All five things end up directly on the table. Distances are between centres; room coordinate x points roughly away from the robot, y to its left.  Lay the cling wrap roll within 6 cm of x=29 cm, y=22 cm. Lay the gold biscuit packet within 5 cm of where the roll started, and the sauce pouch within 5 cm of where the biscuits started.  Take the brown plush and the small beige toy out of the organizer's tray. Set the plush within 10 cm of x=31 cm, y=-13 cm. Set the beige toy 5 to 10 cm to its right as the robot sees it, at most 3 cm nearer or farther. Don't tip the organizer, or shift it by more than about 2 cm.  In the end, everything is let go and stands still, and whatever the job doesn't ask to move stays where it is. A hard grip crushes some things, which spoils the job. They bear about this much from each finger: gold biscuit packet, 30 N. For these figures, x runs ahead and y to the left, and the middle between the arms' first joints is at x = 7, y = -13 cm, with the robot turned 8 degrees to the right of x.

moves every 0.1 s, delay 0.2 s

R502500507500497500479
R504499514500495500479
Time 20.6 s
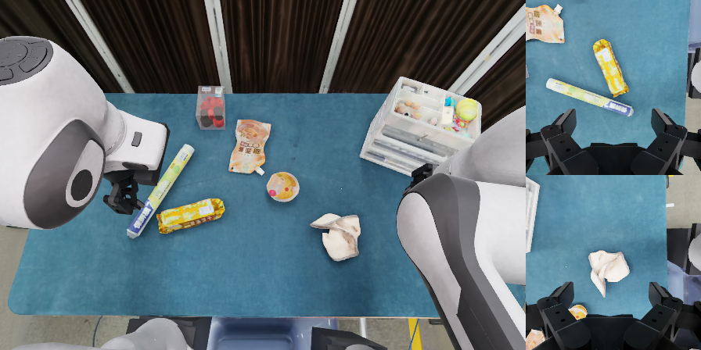C569 R568643282498600498487497401085e553555167 L442638299499600501489501401085e429556180

R508499528500490500479
R512500539500486500494
R518502555499480500500
R521503566498476499500
R524504576497473499500
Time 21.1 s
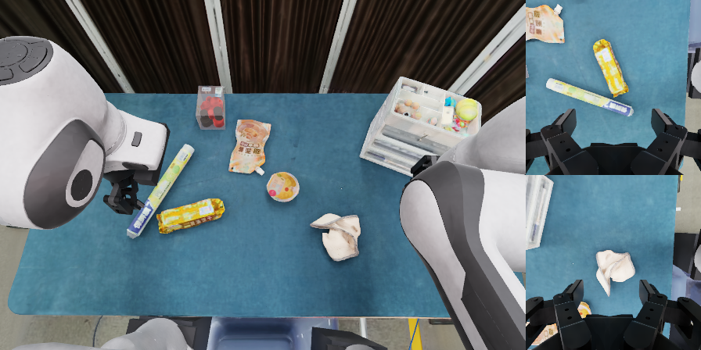C569 R570641288498600500495500400064e554553172 L442638299499600501489501401085e429556180

R525504581497472498500
R526504584497471498500
R527504585498471497500
R527503584498471497500
R527502584499471498500
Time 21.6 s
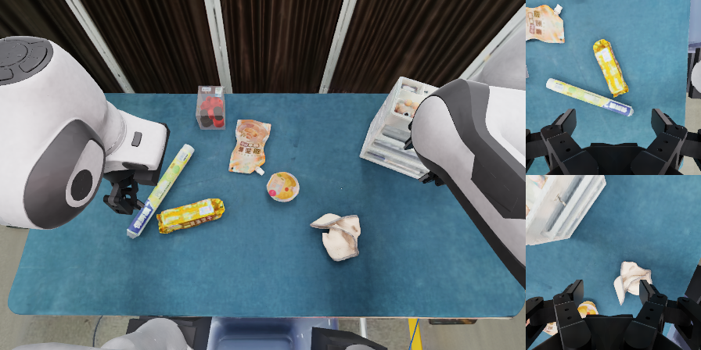C569 R577640313498600500528501404064e559548197 L442638299499600501489501401085e429556180

R525501580499472498500
R523501576498473499500
R518501565498477500500
R514501556497480501500
R509501542497485502500
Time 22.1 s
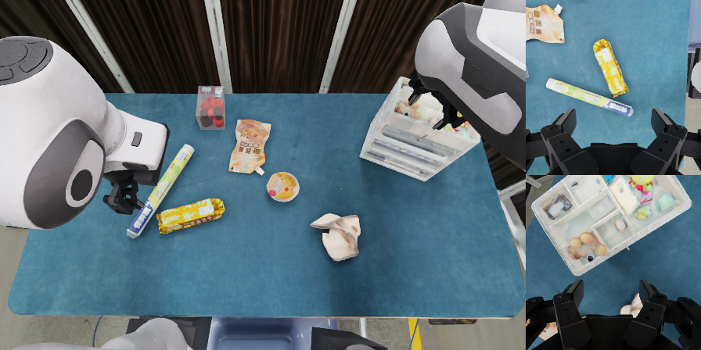C569 R587640341502600502559501419064e562551224 L442638299499600501489501401085e429556180

R507500531498488503500
R504500519498493503500
R502500510498496503500
R500501503498497503500
R499501501498498503500
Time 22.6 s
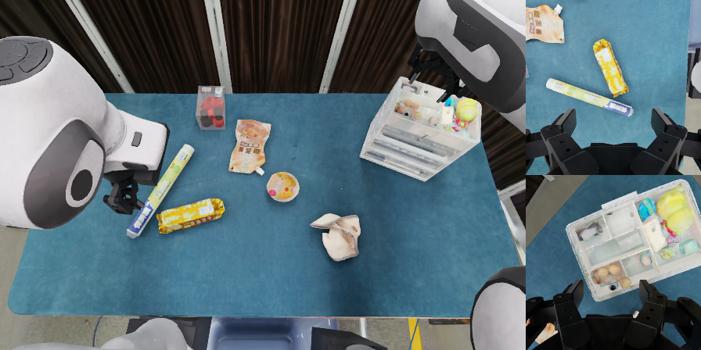C569 R590640355502600501571499430064e563556238 L442638299499600501489501401085e429556180

R499502500498498503500
R499502500498499503500
R500502501
R500502501
R500502501
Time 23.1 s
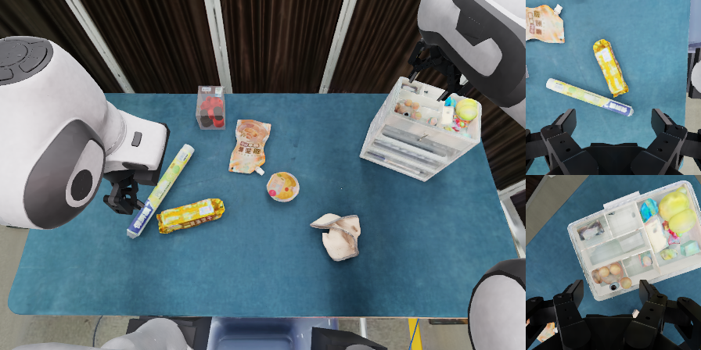C569 R590639355501600500572500431064e563556239 L442638299499600501489501401085e429556180

hold
hold
hold
hold
hold
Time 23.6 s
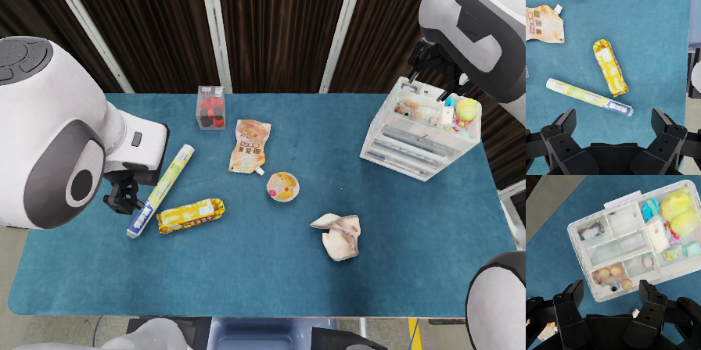C569 R590640355500600499572500431064e564557240 L442638299499600501489501401085e429556180

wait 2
R500505499500499500500
R500512500500498500500
R500521500500496500500
R501530501501496500500
R501534502501497500500
R501534502
R501528501
R501521501
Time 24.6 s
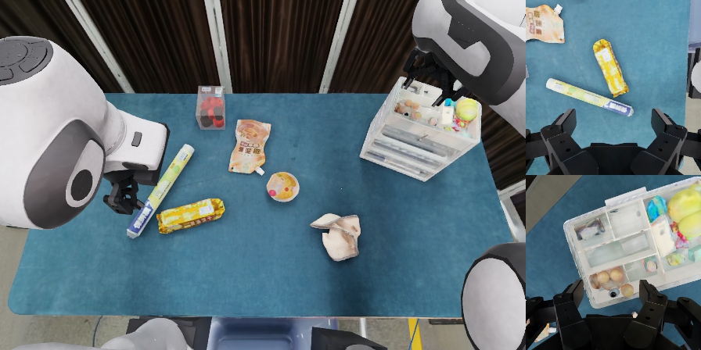C569 R590647355499600498575499434064e564558242 L442638299499600501489501401085e429556180

R500515501
R500512501
R500509501
R500507501
R500506501
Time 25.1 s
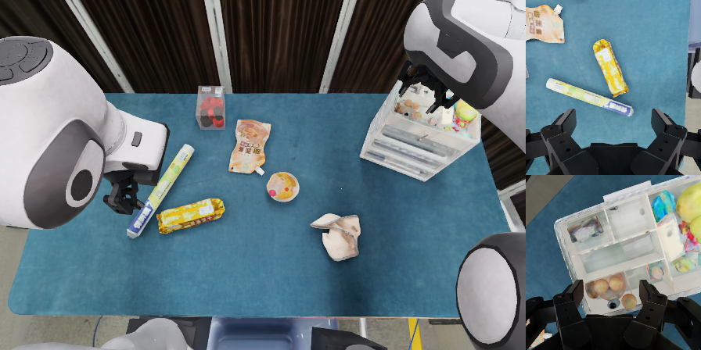C569 R591653355499600497575499434064e564559244 L442638299499600501489501401085e429556180

R500505501
R500504500
R499502499
hold
R499498499
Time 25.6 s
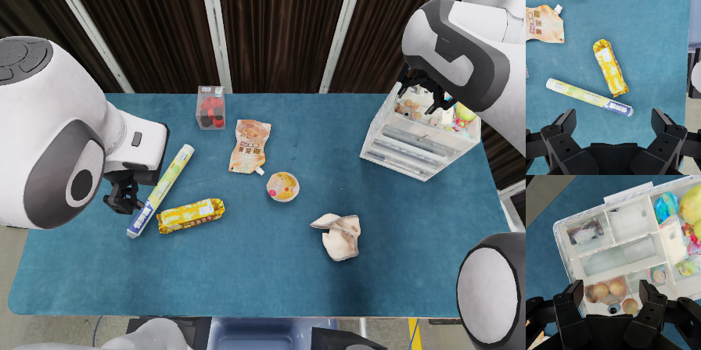C569 R591655356500600499575500434064e564559244 L442638299499600501489501401085e429556180

R499497499
R499497499
R499497499
R500498499
R500499498
hold
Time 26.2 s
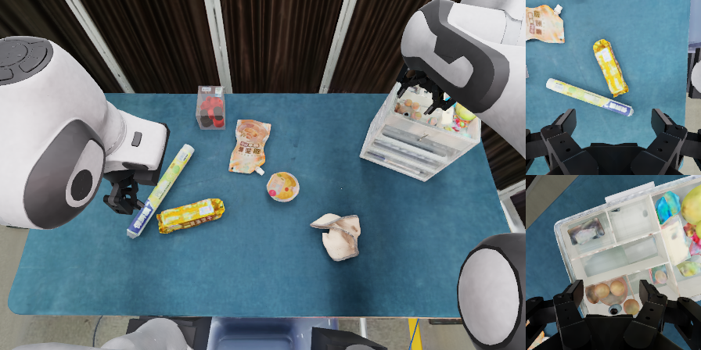C569 R591655356500600500575500434064e564559244 L442638299499600501489501401085e429556180

hold
hold
hold
hold
hold
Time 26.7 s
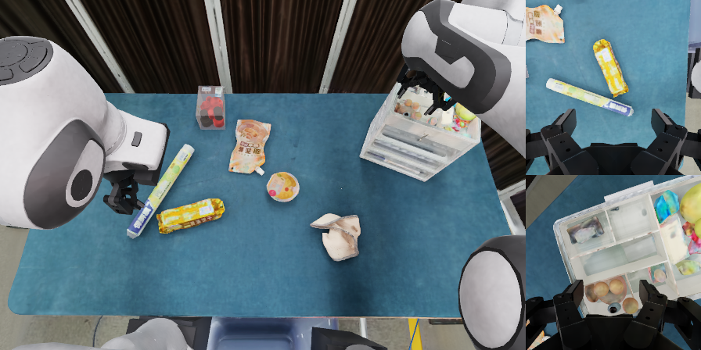C569 R591655356499600500575500434064e564559243 L442638299499600501489501401085e429556180

R500499500500500499460
R500499500500500499460
R500499500500500499460
R500500500500500499460
R500500500500500499467
R501501500500500499469
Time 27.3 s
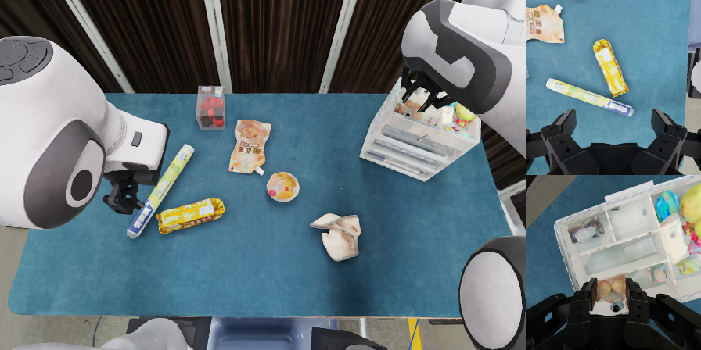C569 R590654356499600500575500434032e564559243 L442638299499600501489501401085e429556180

R501501500500500499469
R501501500500500499469
hold
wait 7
R501493500
R501487500
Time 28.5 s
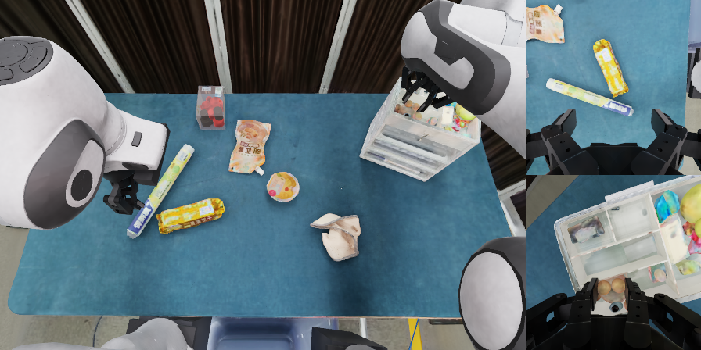C569 R590655355500600500575500434031e564559243 L442638299499600501489501401085e429556180

R501476500
R500467500
R500457499
R500450499
R489454491498503501490
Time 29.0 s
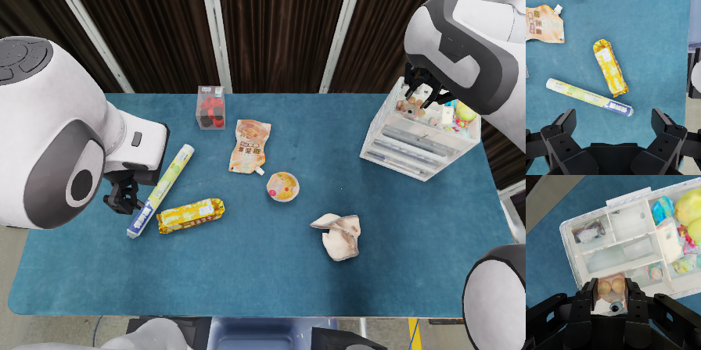C569 R591650356501600501576500435030e564558241 L442638299499600501489501401085e429556180

R479460483498505501490
R460476468498511501490
R445489455498515501490
R434502442497518500490
R430508435498520500490
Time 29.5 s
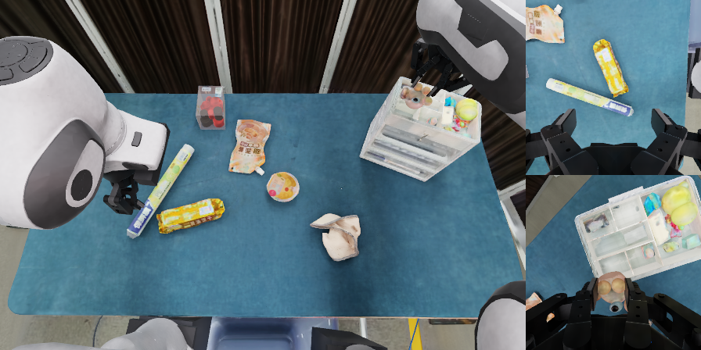C569 R585636352500600502571501430030e562554233 L442638299499600501489501401085e429556180

R431515435500520500490
R435520436501521500490
R439527438501521500490
R442532441501521500490
R443536444501521500490
